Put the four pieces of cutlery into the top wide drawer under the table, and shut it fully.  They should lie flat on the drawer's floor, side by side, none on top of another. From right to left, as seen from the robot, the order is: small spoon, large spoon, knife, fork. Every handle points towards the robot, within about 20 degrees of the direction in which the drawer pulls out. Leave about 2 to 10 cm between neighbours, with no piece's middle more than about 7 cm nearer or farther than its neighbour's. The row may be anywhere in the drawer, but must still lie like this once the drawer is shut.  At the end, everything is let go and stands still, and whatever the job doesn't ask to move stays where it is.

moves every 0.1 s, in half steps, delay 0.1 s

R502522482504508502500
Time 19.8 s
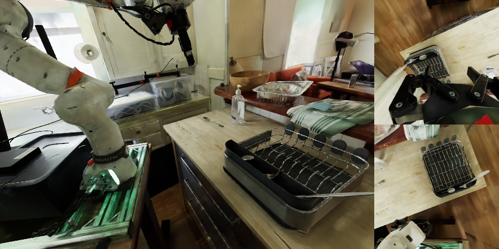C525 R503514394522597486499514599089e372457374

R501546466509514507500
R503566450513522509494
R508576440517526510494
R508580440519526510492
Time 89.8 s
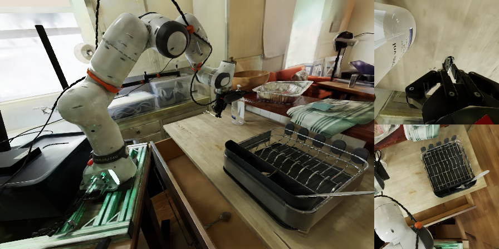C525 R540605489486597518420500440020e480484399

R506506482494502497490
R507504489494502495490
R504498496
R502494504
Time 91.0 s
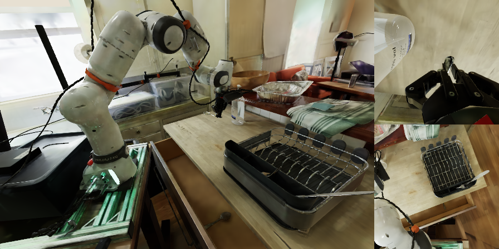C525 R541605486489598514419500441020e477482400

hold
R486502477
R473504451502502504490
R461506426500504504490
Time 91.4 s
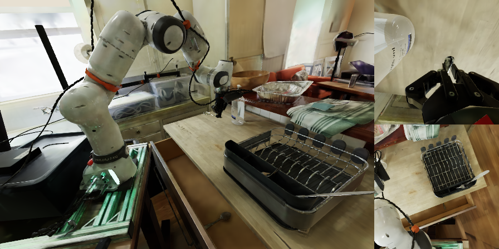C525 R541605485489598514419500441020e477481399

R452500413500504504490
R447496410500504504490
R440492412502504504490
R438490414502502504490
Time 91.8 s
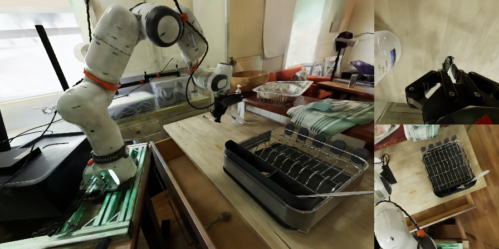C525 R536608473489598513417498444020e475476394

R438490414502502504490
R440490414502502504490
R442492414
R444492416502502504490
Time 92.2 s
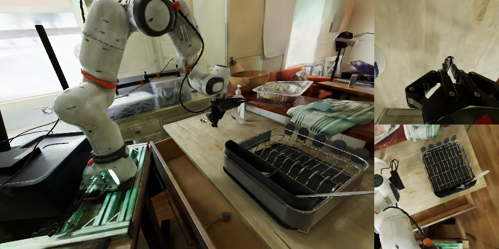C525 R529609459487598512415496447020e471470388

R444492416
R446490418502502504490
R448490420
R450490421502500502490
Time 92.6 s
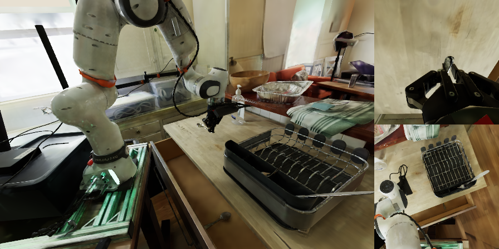C525 R522610446486598512414493450020e466465383

R449490423502500502490
R449490423502502502490
R451490423
R453490423502502500490
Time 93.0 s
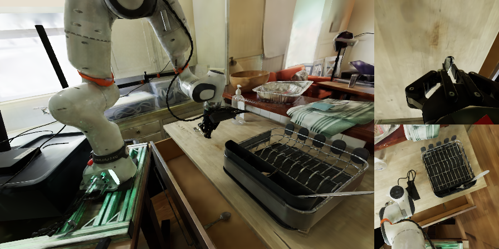C525 R515611433484598511413491452020e461460379

R453492423
R455492423500500500490
R455492423500500500490
R457492423500500500490
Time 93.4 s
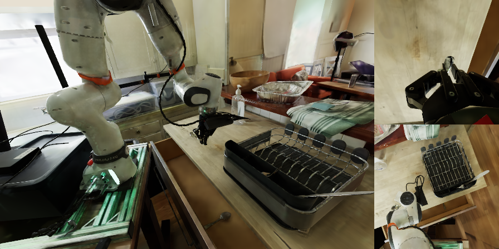C525 R508612420483598511411490455020e456457376

R459490426502500500490
R459492424502500500490
R459492424500500500490
R461494424500500500490
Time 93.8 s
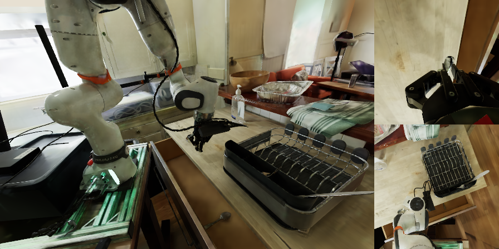C525 R501612407482598511410488457020e450454374

R461494424
R463494424500500500490
R465494422
R468498420500502500490
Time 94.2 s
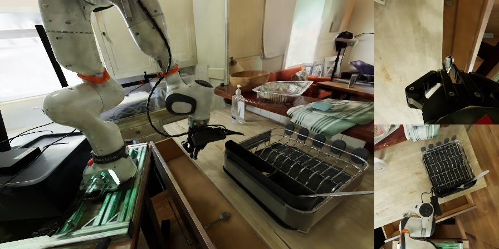C525 R493613394481598510409486460020e446452373

R470504419500504498490
R477522425498508496490
R487540432495514493490
R501562450493518491490
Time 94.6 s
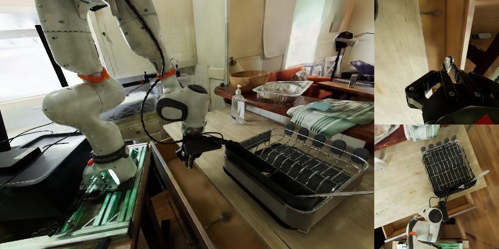C525 R488615382482598509407486465020e444451371

R511582469493524491490
R519594488495534491490
R524602500495540493490
R524592504494546495490
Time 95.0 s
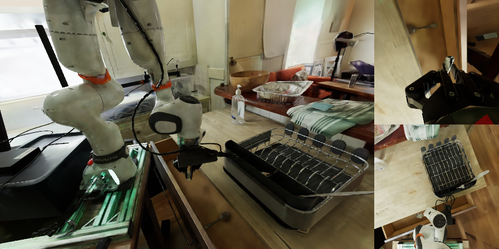C525 R487624374489599506403491479020e452455366

R528582503494548497490
R530570501494552497490
R530562497494554499490
R528556497494554499490
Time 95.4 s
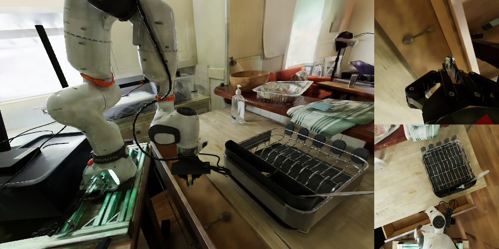C525 R488633374494600505400493505020e465463366

R526554497494554499490
R526552499496554500490
R524552498496556500490
R524554500496556500490
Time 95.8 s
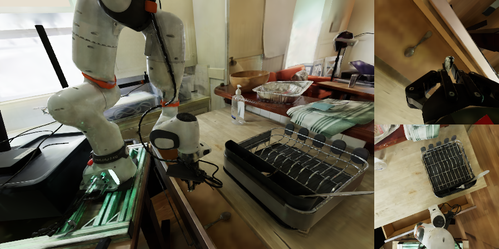C525 R489638372496600504406495533020e471469367

R524554502496556498490
R523556508496556498490
R523558510498556498490
R523564512498556500490
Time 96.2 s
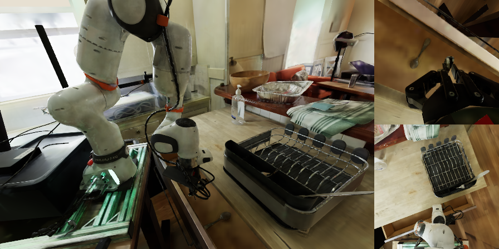C525 R491643370498600502419498559020e476475367

R523572512498556500490
R523584514500552500490
R521590516500546500490
R518586518502538500490
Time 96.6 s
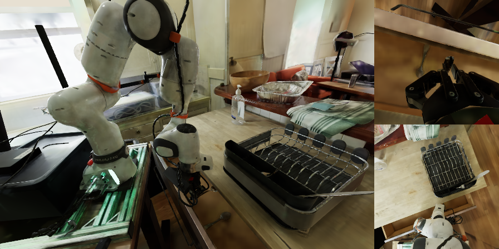C525 R492650369499600500438500578020e482482366

R516582518502530500490
R516572518504522500490
R516564518504518500490
R514554517504516500490
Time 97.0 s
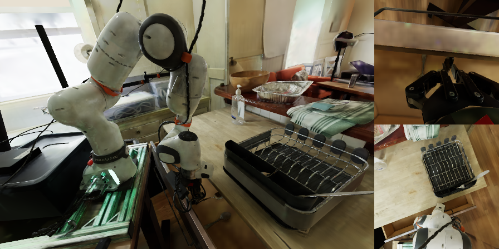C525 R492658369499600499450501586020e487491366

R515548516504514500490
R512542517504512500490
R512542517504508500490
R512540517504506500490
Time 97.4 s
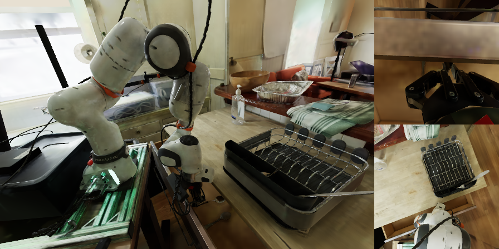C525 R492662369499600499454501589020e489496365

R510540517504504500490
R511534515504504500514
R511528515504502500514
R511524515504502500514
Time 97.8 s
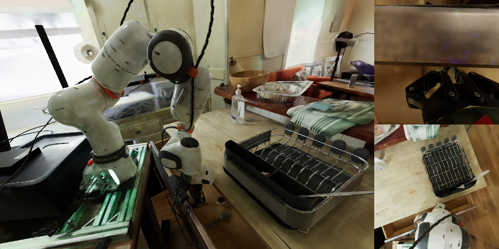C525 R493665369499600498455501589024e490499365

R509520515504502500507
R509520515
R509520515
R507520515
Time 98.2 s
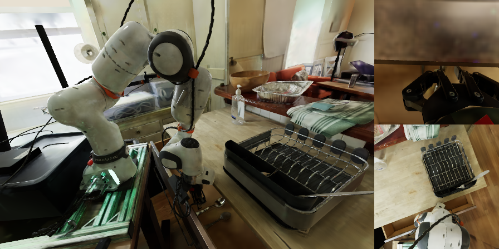C525 R493665370500600499455501589034e491499365

R503516510
R502510504
hold
hold
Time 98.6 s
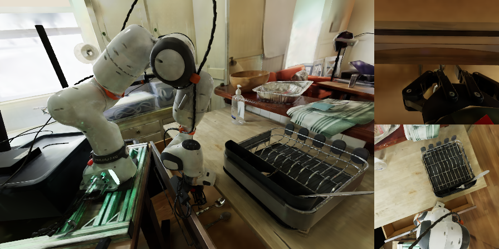C525 R494668371499600500457500590034e491502364

R498496498
R498494500
R498494500
R498494500
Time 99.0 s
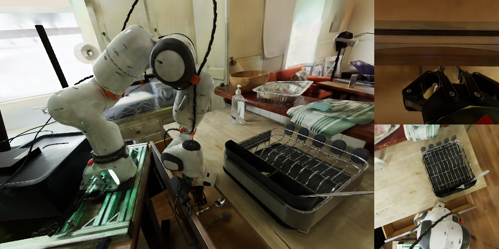C525 R494668371500600500456500590034e491502364

R498494500
R498494500
R498494500
R498494500
R498494500
R498496500
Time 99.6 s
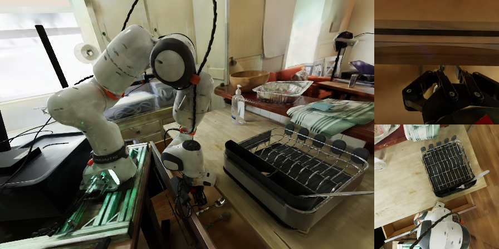C525 R494668371499600500456500590034e491502364

R496496500
R496496500
R496498500
hold
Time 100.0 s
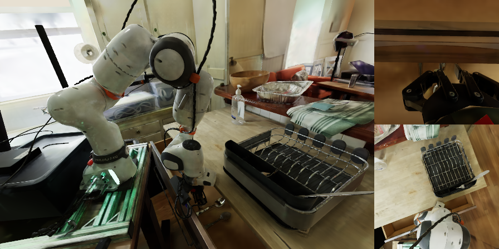C525 R494668371499600500456499590034e491502364

hold
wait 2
R500452500
R502404500
R500360500500498498500
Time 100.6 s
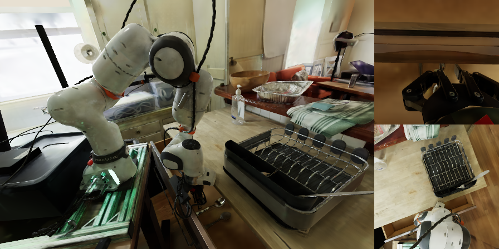C525 R494666371499600500456499590034e490499364

R500330502
R498316504502498496500
R495360506
R495360506503500494500
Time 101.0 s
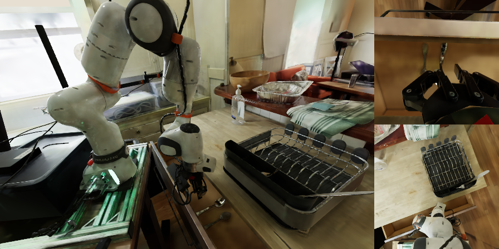C525 R495646371500600501454499589034e479479366

R500358502503506490500
R508346497505510488500
R525342470503524490504
R540344442503536492500
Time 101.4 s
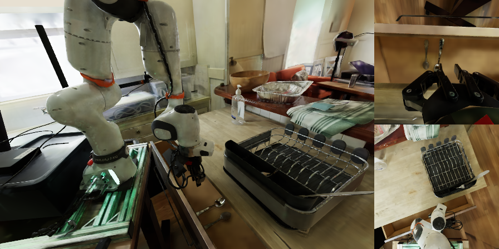C525 R496628371503600503456498590034e461461368

R554358421500546496509
R563372412498552498505
R568386406498556502509
R574394403498558504500
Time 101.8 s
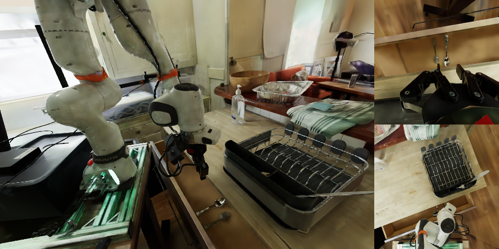C525 R502608361505600503475498597044e439449371

R578400401498560504509
R582402398497560506505
R582410402496560504507
R584416406494560503500
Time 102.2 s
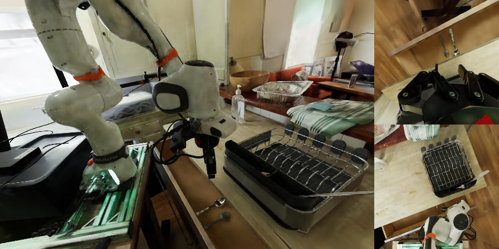C525 R510593348503600503504497600053e429447371

R584426420492560499505
R583436432490558497500
R582446446488558495500
R579454454487558493500
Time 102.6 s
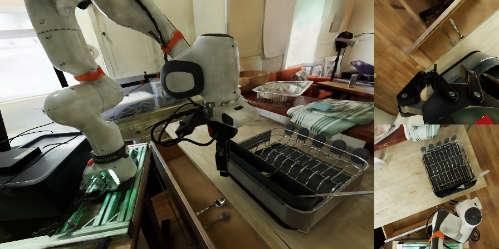C525 R520582337504600499532499595058e428447370

R580462462487558491500
R579468470485558488500
R583474478485556488500
R584478482483556486500
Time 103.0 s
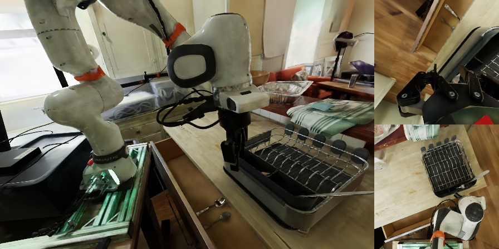C525 R528574333508599492558502582058e428447370

R588480487481556484500
R588482489482554482500
R573492491487540487500
R571494493489536487500
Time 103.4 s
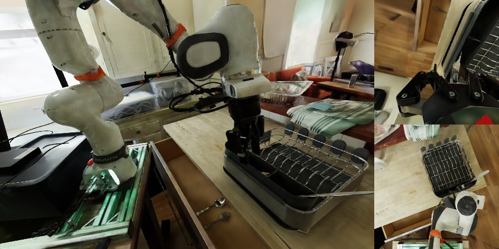C525 R536570332511598481577504564058e430447370

R567496493489534487500
R567496493489532489500
R559500498493524491500
R552510499495518493500
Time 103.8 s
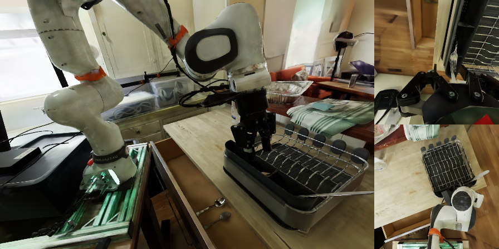C525 R541567331513596475586502550058e432447370

R546518501494514495500
R542524500494514495500
R542526500494514495500
R544528502494512495500
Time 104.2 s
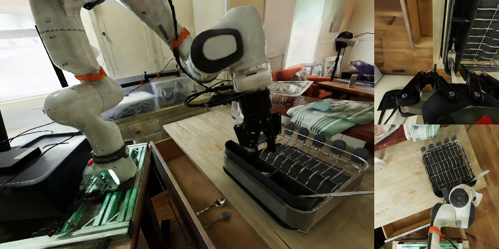C525 R544568331513595472590501544058e435448369

R544526502494510495500
R540522502496508496500
R538516502496504496500
R536512502
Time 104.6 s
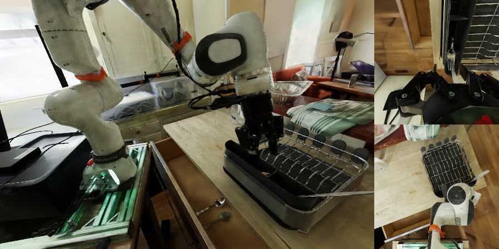C525 R545570331512595470592501539058e437449369

R534510501
R534510503
R532510503
R530510503
